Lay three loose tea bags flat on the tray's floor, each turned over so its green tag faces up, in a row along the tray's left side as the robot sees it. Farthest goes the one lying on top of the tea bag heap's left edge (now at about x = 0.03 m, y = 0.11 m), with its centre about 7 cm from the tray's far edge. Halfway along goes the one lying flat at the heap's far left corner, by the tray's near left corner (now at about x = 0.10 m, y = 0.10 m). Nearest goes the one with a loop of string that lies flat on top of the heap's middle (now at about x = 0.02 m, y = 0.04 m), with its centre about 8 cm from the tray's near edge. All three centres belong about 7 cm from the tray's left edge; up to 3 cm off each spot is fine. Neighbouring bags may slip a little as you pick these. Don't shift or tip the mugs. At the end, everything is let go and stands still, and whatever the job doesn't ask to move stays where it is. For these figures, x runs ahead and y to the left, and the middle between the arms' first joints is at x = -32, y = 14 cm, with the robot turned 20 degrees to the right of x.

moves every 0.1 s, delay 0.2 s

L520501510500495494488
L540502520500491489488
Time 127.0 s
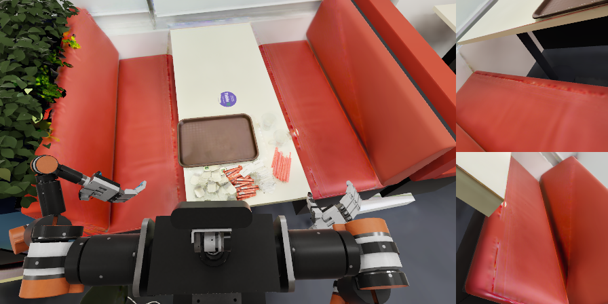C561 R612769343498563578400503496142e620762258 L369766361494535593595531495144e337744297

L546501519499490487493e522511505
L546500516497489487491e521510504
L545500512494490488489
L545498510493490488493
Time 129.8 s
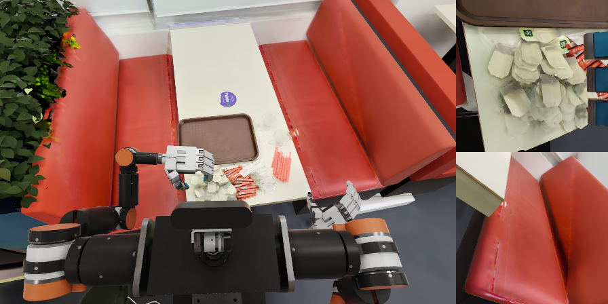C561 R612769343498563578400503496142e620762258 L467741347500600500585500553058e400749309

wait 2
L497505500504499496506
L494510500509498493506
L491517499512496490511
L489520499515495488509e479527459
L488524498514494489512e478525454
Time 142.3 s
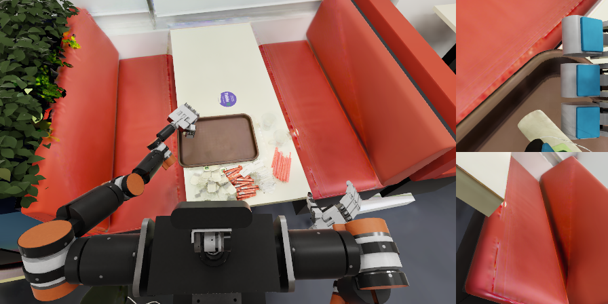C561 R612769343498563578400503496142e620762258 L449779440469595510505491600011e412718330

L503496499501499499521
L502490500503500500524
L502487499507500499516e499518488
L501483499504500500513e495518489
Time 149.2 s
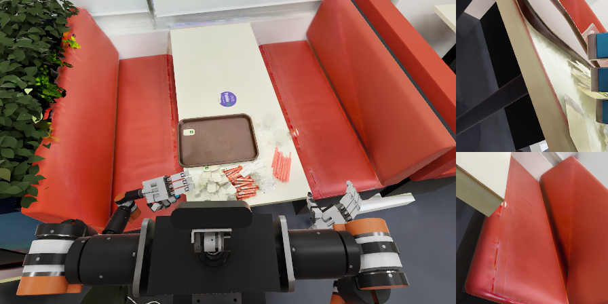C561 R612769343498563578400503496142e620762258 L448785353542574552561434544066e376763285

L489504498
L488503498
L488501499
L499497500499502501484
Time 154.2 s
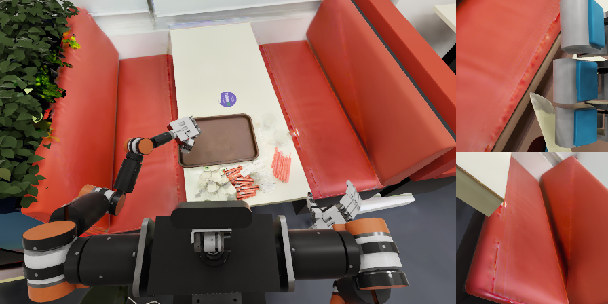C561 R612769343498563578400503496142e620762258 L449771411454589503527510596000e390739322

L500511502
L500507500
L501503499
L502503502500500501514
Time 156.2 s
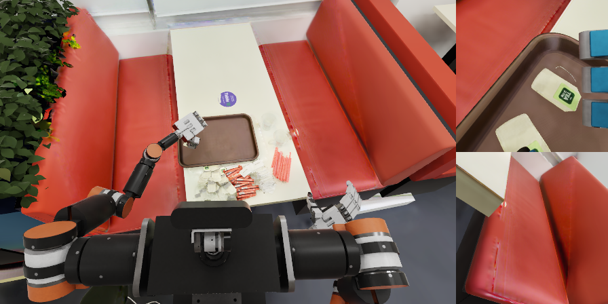C561 R612769343498563578400503496142e620762258 L455773423458588521523489597049e397739320

L499497501e493496505
hold
hold
hold
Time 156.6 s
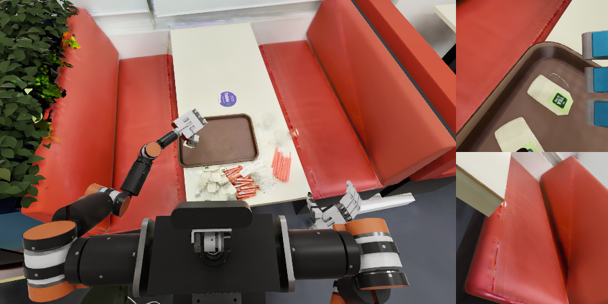C561 R612769343498563578400503496142e620762258 L455769423458588521523488596054e394738321

L504493488500502497500
L507486476501503494500
L509487464501504491500
L513489454501505488500
L514493450502506487500
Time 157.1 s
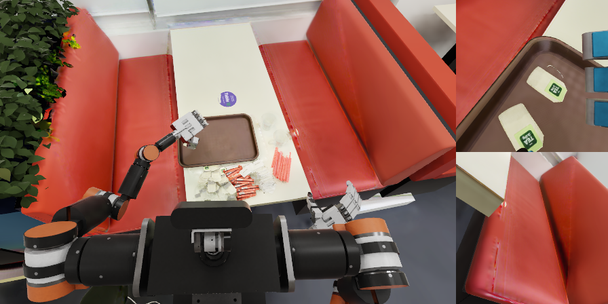C561 R612769343498563578400503496142e620762258 L458765416466591523525485596054e391743316

L514495449502506487500
L514499449500506487496
L515500449500507487500e495522459
L515502449500508486500e502520454
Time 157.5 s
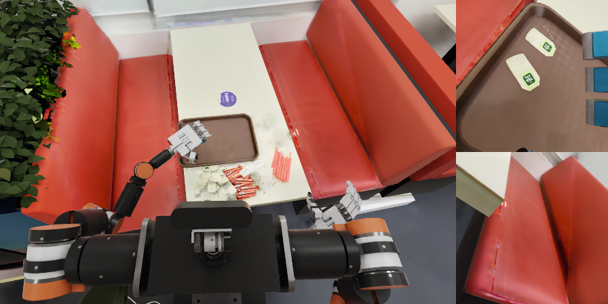C561 R612769343498563578400503496142e620762258 L464761398484594528529477593054e386754304

L515503448499507486500
L516504447499507486500
L516504448499508486500
L514505452498508487500
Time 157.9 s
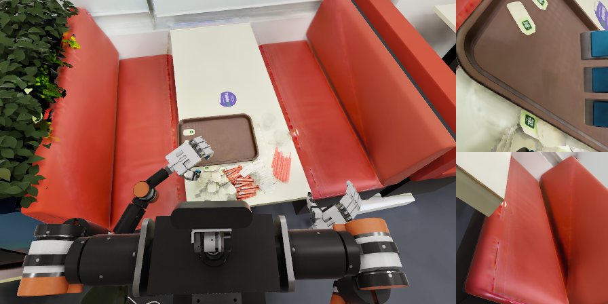C561 R612769343498563578400503496142e620762258 L471761377506595531534469589051e386762285

L513506456499507488500
L510506466499505491495
L508505474499504493495
L504502487500502496500
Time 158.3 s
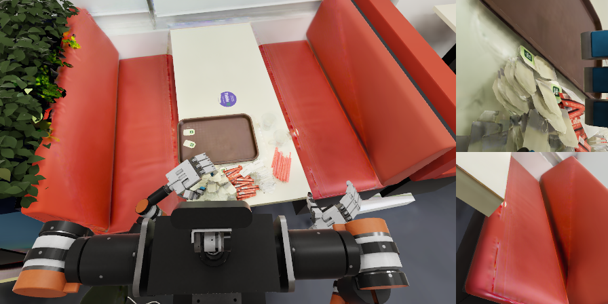C561 R612769343498563578400503496142e620762258 L479763354529591529538461584049e393764265

L501501497
hold
hold
hold
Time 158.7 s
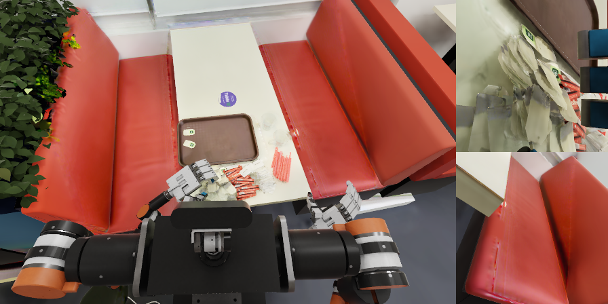C561 R612769343498563578400503496142e620762258 L480763349534590528538459583044e395764259

L500502501502497503500
L500505503504493507500
L501507503505490509495
L501508503506489509495
L501508502505491507500
L501508501503493506500e507496488
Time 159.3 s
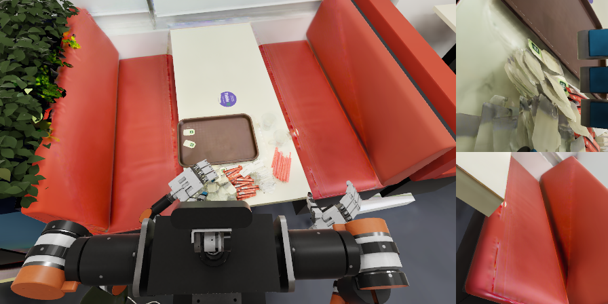C561 R612769343498563578400503496142e620762258 L480766351520590538533457584042e399763254

L501508501502494505500e501498493
L501508500501496503500
L501508500
L501508500500499501500
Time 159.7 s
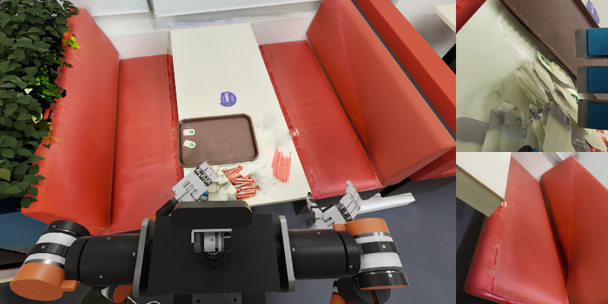C561 R612769343498563578400503496142e620762258 L480770352507590544528456585039e403760249

L500507499
L499506498
L499504498e491503502
L499503498e489504503
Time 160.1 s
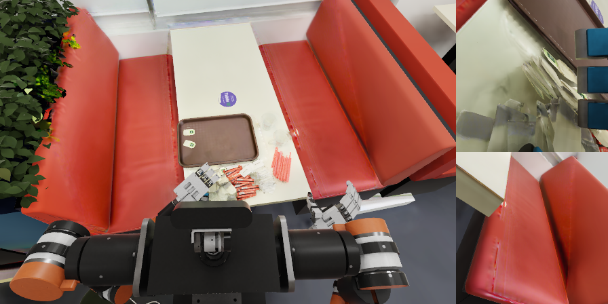C561 R612769343498563578400503496142e620762258 L481772352506590544527456586038e405760247

L501502498501500500490
L502502498501500500490
L502502497502500499492
L502502497503500499494
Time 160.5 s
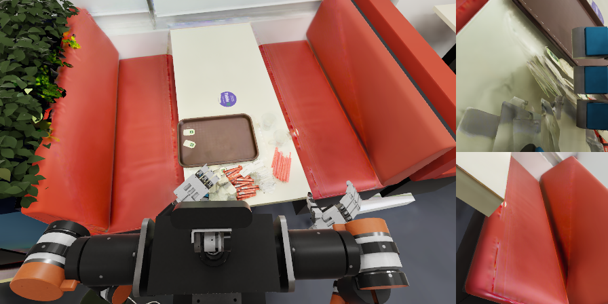C561 R612769343498563578400503496142e620762258 L480773351505589545527455585030e403760247

L502502497503500498492e497500499
L502502497504500498494e495501500
L502501496505501498496
L502501497506500498500
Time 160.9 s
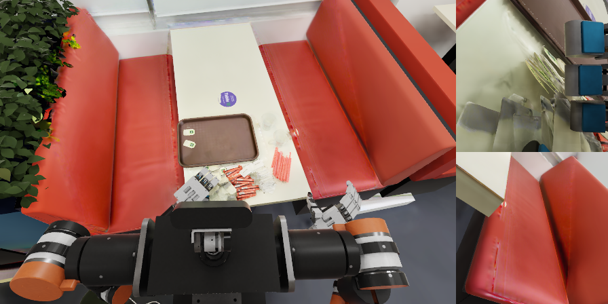C561 R612769343498563578400503496142e620762258 L481774350506587549525451583018e404760246

L501501498508500497500
L500500498509500496500
L499500498510500496500
L499499498511500496500e493504510
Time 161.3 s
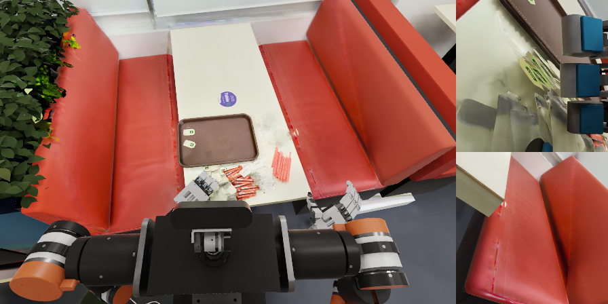C561 R612769343498563578400503496142e620762258 L482773349510579560524439576011e404759246

L500499499506500498489e490505508
L501499499501501500490
L500496499
L500495500
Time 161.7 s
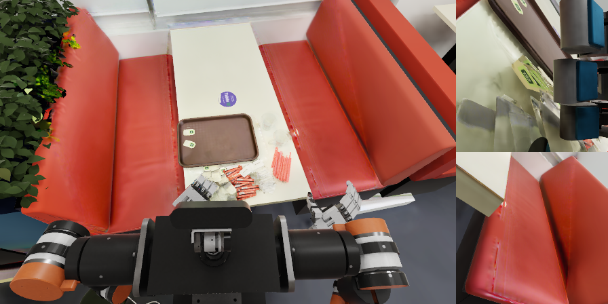C561 R612769343498563578400503496142e620762258 L481773349513572569521430569000e403760248

L499489502
L498482503499500500500
L492477516496498503500
L486475528493497506500e483507519
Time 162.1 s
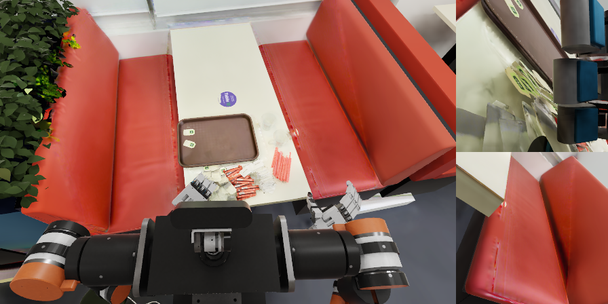C561 R612769343498563578400503496142e620762258 L481770349513572569522431569000e402760248

L480483540490497509500e475511538
L477492546488497511500
L474499550490496511500
L474504550490497511500
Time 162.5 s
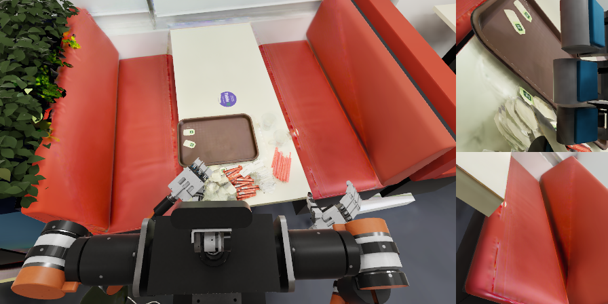C561 R612769343498563578400503496142e620762258 L476763360505581558524442578000e395763256

L475509550489497512500
L475511550490498512500
L478510543492499510500
L481508537494499509500
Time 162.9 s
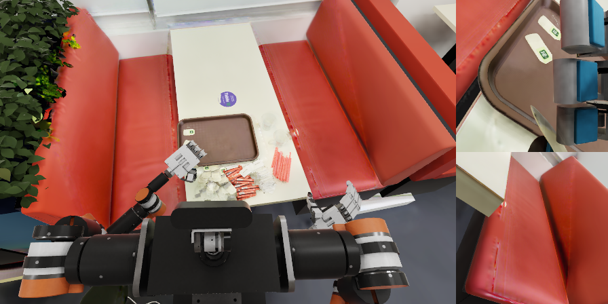C561 R612769343498563578400503496142e620762258 L463766383487591539528466590000e374759291

L490504520497499505500
L497499506
hold
hold
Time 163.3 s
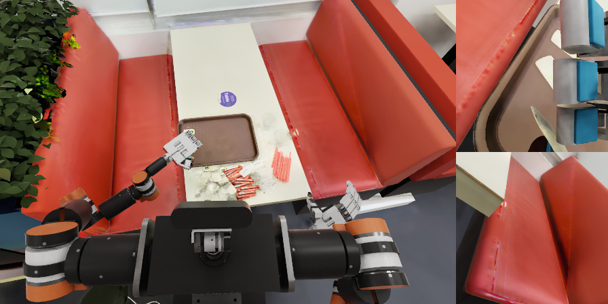C561 R612769343498563578400503496142e620762258 L456769394478592531529476592000e365747309

L497502502498500505500
L495504504496499509500
L492504507495498513500
L491505508494498515500
L492504508495500513500
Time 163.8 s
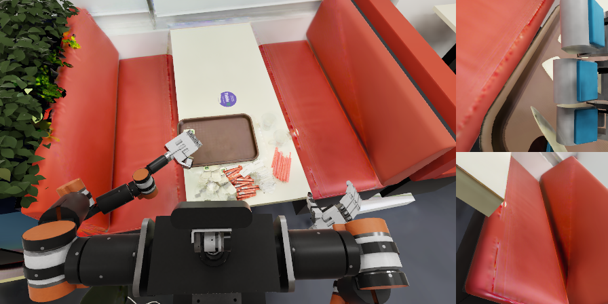C561 R612769343498563578400503496142e620762258 L455771395469592526530484594000e363738317

L495505506496500510500e506456525
L497508505498500506500e506469517
L497508505500501505500
L498506501
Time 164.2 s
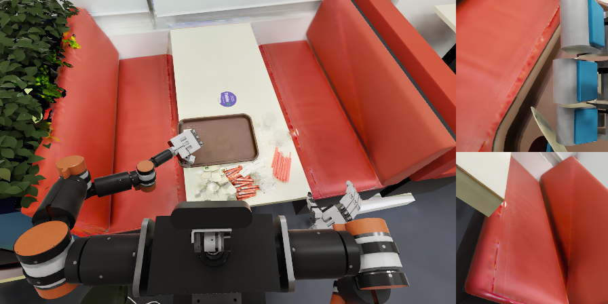C561 R612769343498563578400503496142e620762258 L452774397455588517530497595000e363720329

L500502500
L501503502500500500514
L502503503500500500509e504494503
L503505503500500500505e505494504
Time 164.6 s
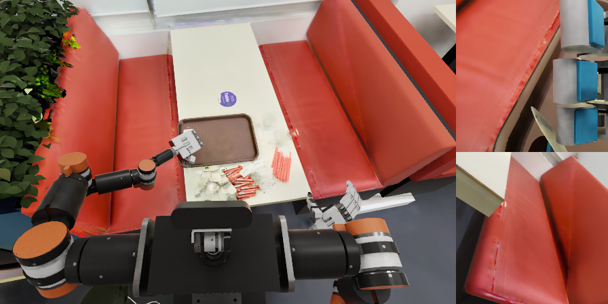C561 R612769343498563578400503496142e620762258 L451776398452586517531498595000e365717331

L502506504
L502504503
L502501504501500499500
L503500506502500499500
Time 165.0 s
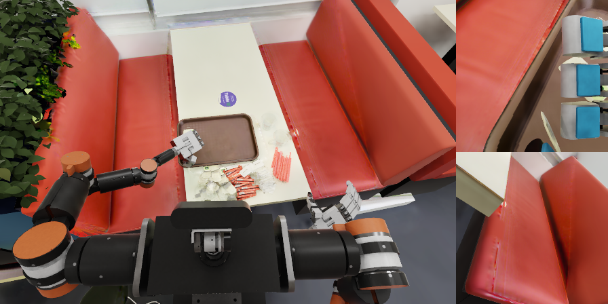C561 R612769343498563578400503496142e620762258 L452779400452586517531498595009e367716332

L503500507503499499500e503503499
L503498507505500498508e501509496
L502498508506500498508
L504496507507499497524
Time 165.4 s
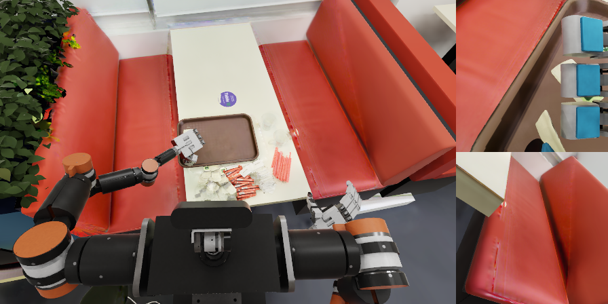C561 R612769343498563578400503496142e620762258 L453778402453586521531494595011e368719331

L505493506510500496521
L503490502509500496524
L500489500508499497516
L500483500505500498513
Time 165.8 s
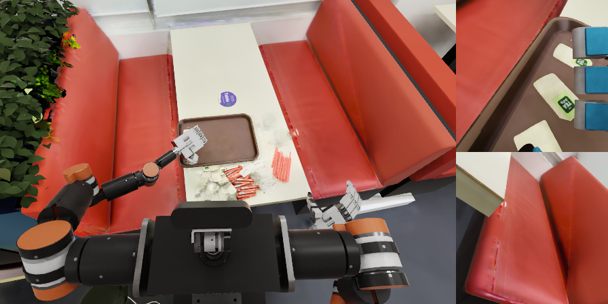C561 R612769343498563578400503496142e620762258 L455775405457584533530480593038e368729326

L499480499500500499507
L500486500
L500496501
hold
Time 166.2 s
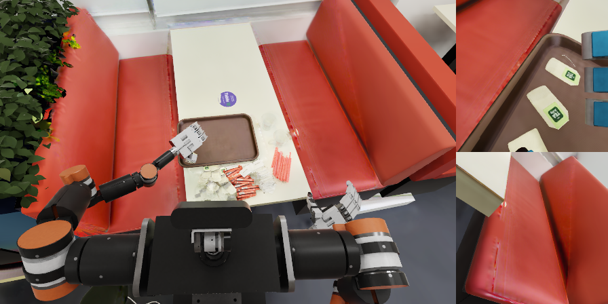C561 R612769343498563578400503496142e620762258 L455769405459583536529474592053e366729325

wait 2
L501487495500501498500
L503474491500502495500
L505468482499506490509
L506467473498509485509
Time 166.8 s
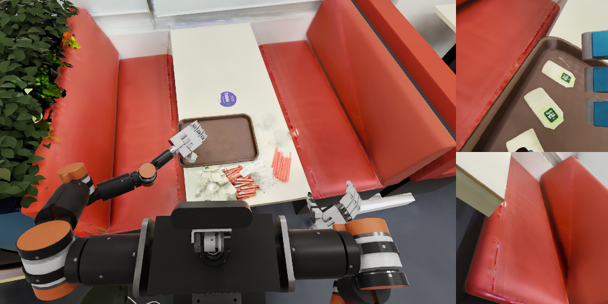C561 R612769343498563578400503496142e620762258 L456766404460584537530474592053e365727326

L505474474498508485509
L504481476498507486506
L503487481498506489506e499533473
L502492486499504491505
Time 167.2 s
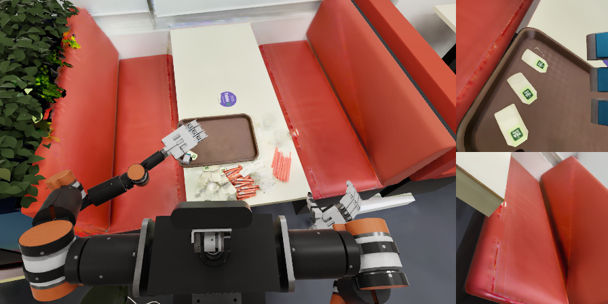C561 R612769343498563578400503496142e620762258 L460751393484591539535468588064e357733319

L503496491498502494500
hold
hold
hold
